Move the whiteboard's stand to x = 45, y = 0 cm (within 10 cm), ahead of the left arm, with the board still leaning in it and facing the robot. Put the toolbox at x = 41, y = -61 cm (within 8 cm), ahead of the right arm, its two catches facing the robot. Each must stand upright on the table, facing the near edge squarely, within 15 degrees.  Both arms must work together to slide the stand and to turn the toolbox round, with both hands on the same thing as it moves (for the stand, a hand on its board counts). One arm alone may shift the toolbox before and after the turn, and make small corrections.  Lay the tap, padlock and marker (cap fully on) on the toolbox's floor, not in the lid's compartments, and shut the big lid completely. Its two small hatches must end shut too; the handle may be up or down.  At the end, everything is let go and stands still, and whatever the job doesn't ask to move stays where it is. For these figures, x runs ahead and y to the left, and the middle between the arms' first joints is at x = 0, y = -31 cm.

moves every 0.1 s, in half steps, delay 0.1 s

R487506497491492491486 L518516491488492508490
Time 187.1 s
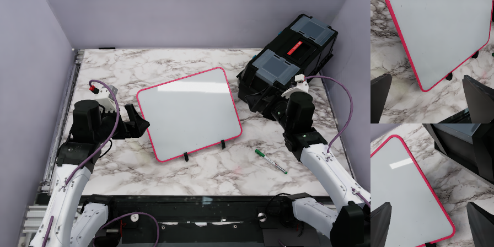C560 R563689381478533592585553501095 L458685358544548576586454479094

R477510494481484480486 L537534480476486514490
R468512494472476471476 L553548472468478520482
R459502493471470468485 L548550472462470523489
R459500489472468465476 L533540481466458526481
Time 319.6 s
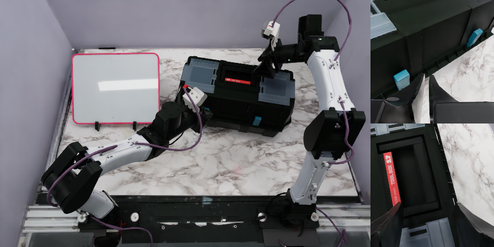C560 R561675409424551539544497590064 L518691371577517561563483425013

R538438450501520506500 L424530468503522519500
R538434450501520506500 L428530466503524519505
R537438448501520506500 L428536462501528520505
R544438445498524505500 L412542461500528522500
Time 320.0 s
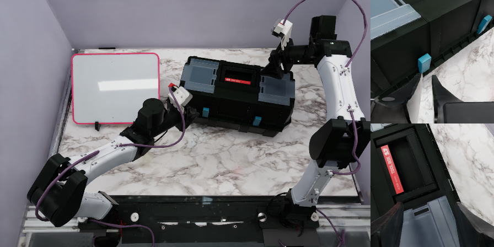C560 R568670406430552548556498583064 L506690371579519559561490421017

R537444448501518506500 L429536464500524518500
R536440447501520506500 L438534475499530516515
R537444444500520504500 L444540485497538517515
R544444440498526505500 L433542500495542518511
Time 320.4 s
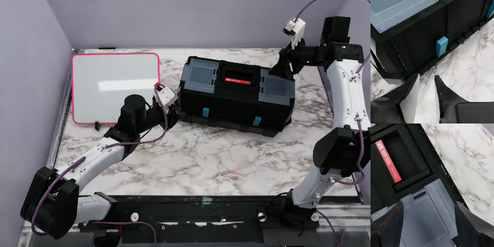C560 R576666402438553558568499573064 L491691374581522555557497418032

R533448446500518504500 L450532498495536513500
R533450444498518505500 L478518506497544508522
R532450442498518505500 L495514516497548504522
R539452439495524504500 L493512539496552502516
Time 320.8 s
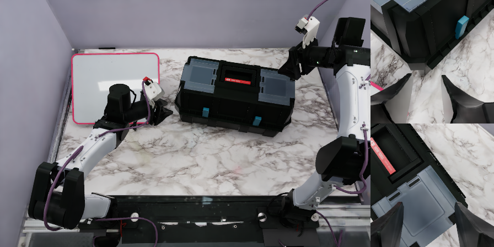C560 R582662399445554564576499565064 L485692380585525546548500412053

R531454440495518504500 L486516527494540501500
R511460446498510505500 L493514521493544499522
R495470453 L498510519492546497522
R490474461500496504500 L494506538492550497517
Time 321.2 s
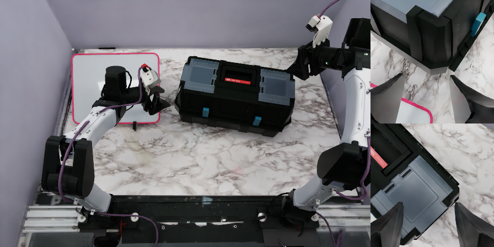C560 R587660397453555569582499557064 L483693392590527535536502407075

R490474461500494504500 L490512521489540496500
R488474461500494504500 L502516513487538495514
R489474463502494504500 L521514507484540495514
R489476472504492505500 L529506517485538492510
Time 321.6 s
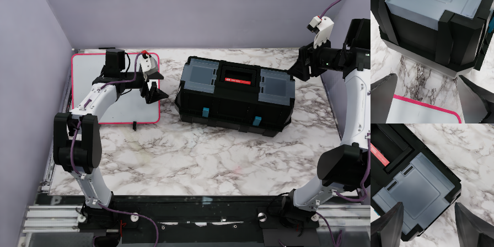C560 R587659394453556568583501556064 L481693404593528524523505403089

R488482486504492503500 L551510508483532493500
R492494497502494504500 L570514483480524492500
R495502504 L567506469480520492500
R499506507 L584498459484516490500
